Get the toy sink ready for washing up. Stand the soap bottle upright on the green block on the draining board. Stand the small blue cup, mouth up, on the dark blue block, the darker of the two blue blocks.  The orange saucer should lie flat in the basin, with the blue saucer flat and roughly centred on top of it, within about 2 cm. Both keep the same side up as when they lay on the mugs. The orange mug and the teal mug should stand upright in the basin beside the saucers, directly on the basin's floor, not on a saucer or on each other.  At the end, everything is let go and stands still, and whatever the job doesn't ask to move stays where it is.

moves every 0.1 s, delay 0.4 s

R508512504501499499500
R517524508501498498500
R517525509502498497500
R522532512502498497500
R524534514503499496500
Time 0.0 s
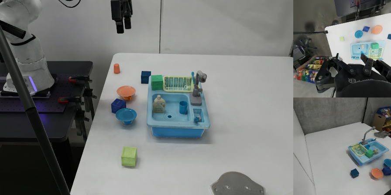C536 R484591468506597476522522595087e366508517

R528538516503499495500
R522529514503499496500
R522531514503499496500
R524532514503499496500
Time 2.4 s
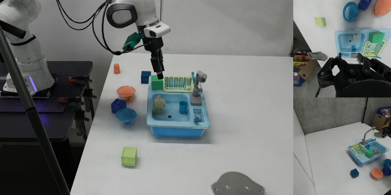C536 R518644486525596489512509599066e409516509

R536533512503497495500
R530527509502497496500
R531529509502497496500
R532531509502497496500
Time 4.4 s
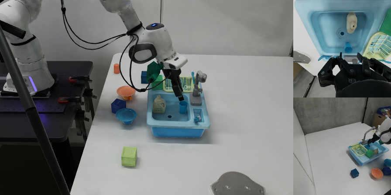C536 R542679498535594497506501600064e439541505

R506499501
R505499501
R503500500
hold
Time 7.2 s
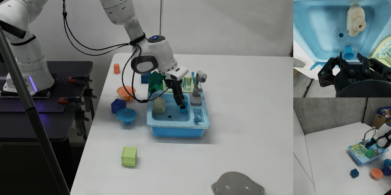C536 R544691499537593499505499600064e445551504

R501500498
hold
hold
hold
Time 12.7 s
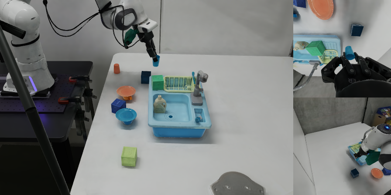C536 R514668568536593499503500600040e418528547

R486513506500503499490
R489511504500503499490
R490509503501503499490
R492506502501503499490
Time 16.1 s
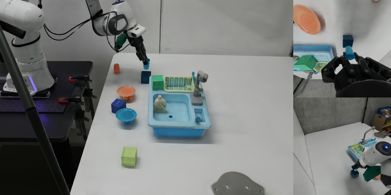C536 R501680579537593499505499600040e415534560

R500512501
R500513501
R501516501
R503518501
R504519501
R505518501
R507517501
R508517502
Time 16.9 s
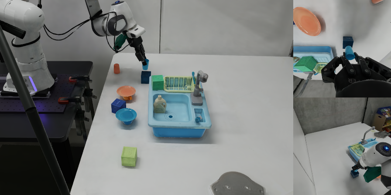C536 R500681580536593498505500600040e415534561

R509516502
R509516503
R510514503
R510512504
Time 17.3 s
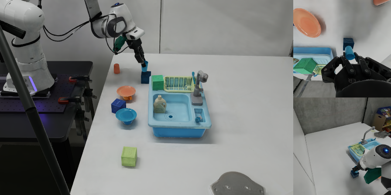C536 R499683579536593498504500600040e415536562

R510511504
R510510504
R510510504
R510510504
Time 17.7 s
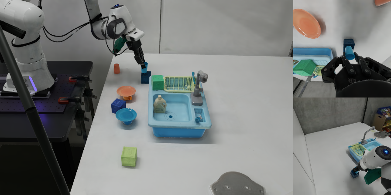C536 R499685579536593498504501600040e416537563

R509509503
R507508502
R504505501
hold
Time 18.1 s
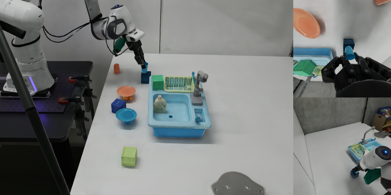C536 R499686579536593498504500600040e417537563

hold
R499497500
R498497500
R498497500
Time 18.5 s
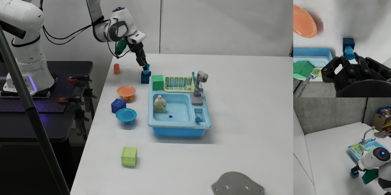C536 R501688580537593498505500600040e419540564

R498497499
R498497499
R498497499
R498497499
R498497499
R498497499
R498498499
R497499498
R497499498
R497500498
R498500499
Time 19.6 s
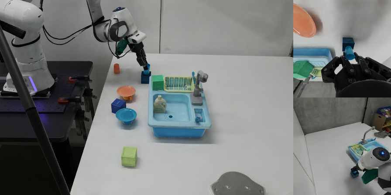C536 R502688580537593499505499600040e419540564

hold
hold
hold
hold
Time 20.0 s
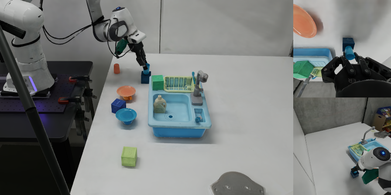C536 R501688580537593499505499600040e418540564

R500499500499499500526
R500499500499499500526
R500497500499499500526
R500496500499499500519
R501482496499499500510
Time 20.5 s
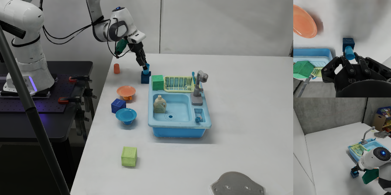C536 R501688580537593499505499600040e418540564

R501468493
R503464479499500503500
R503463467499500505500
R504467458499500506500
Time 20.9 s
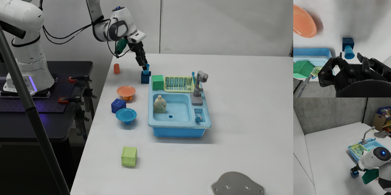C536 R501687580537593499505499600065e418539563

R503475462500499505500
R503479462500499505500
R503482462500498506500
R504482460500498507500
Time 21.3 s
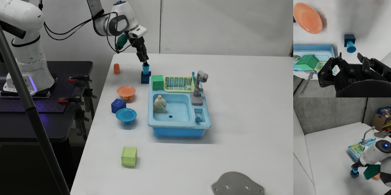C536 R503679576536593498506499600066e416533557

R504484466500498506500
R506483463499499506491
R506484462499499506491
R506485459500499507494
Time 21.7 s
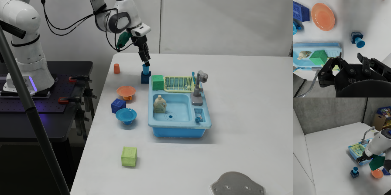C536 R505672564531595499506499600066e417526545

R506488465500499506500
R507489463500500506495
R509491462500500507495
R511493459501500508500
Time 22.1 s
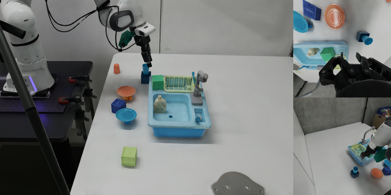C536 R507668553526597499505500600056e417522534

R512494466501500506500
R514497464501500506494
R514500462501500507494
R515501459501500508500
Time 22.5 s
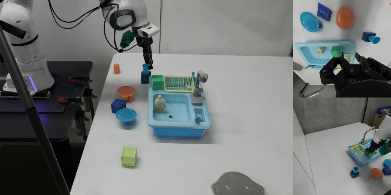C536 R508664540520598498505501600051e416520526

R515502465501501506500
R517504463501501506500
R517508463501501506500
R518511461501500507500
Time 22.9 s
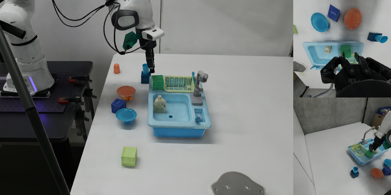C536 R509663529514599499504501600045e416520521

R518512465501500506500
R518517469501501505500
R517520475502501505500
R516522480502501504500
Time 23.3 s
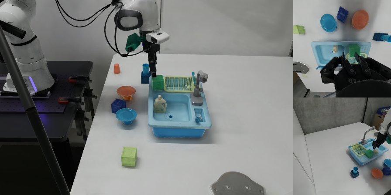C536 R511661517509600499505501600045e417520517

R515521483501501504500
R514519486501501503500
R513517489
R513515489
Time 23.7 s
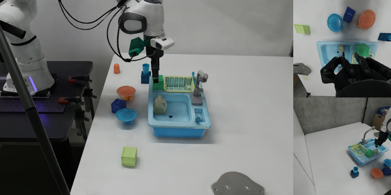C536 R513663507504600499504501600045e420522514

R512515489501500502500
R512514489
R512514489501501503500
R511513492
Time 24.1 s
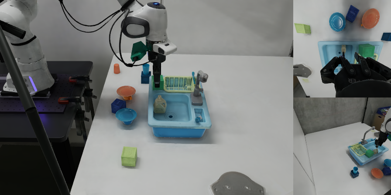C536 R514666504502600499504501600045e424524513

R511512494
R510511496
R509510497
R509509497
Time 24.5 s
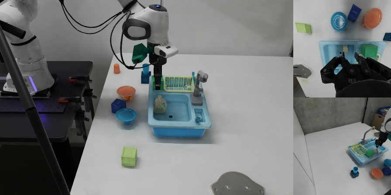C536 R514667501501600499504501600045e425525512

R509509497
R508509497
R506507497
R504504499
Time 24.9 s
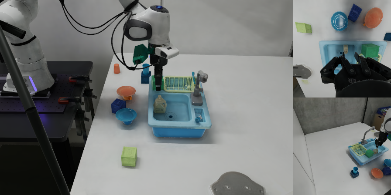C536 R515668501500600499504501600045e426526511

hold
R500498501
R498497501
R498498501
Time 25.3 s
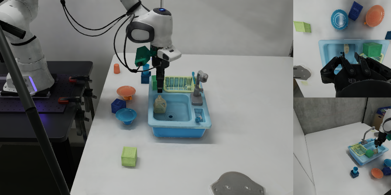C536 R517670500499600500505500600045e428528511

R497498500
R497498500
R497498500
R497498500
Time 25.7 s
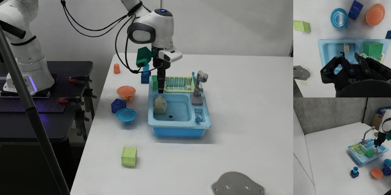C536 R518670500499600500505500600045e429529511

R497498500
R497498500
R497498500
R497498500
R497498500
R498499500
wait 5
R501507497
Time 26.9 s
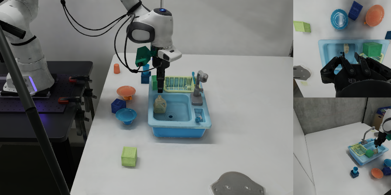C536 R517670500499600500505500600045e428528511

R501513495
R501519495
R503522495
R505524496
R508520498
R509518498
R510517499
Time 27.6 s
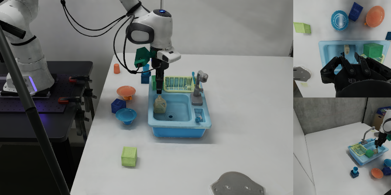C536 R516671499498600500506500600045e429529510

R511517499
R511518499
R511518499
R511516499
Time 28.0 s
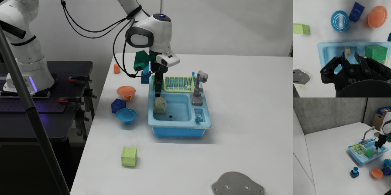C536 R514675499497600500506500600045e430530510

R512513499
R512510499
R513509499
R513508499500499497500
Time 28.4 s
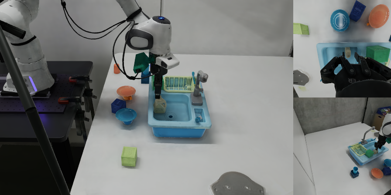C536 R514677499497600500506500600045e431531510

R513508499
R511508499
R508507499
R505505500
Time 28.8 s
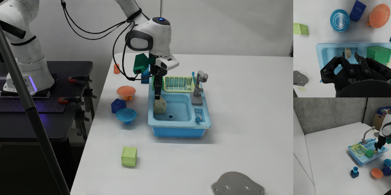C536 R514678499497600500506500600045e432532510

R502502500
hold
R499498500
R499497500
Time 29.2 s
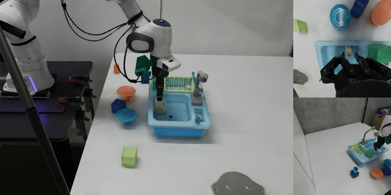C536 R517680498500600500505500600045e433534510

R498497500
R498498501
R498498501
R498498501
R498498500
R498498500
R498498500
R498498500
R498498500
R498498500
R497498500
R497499500
R497500500
R497500500
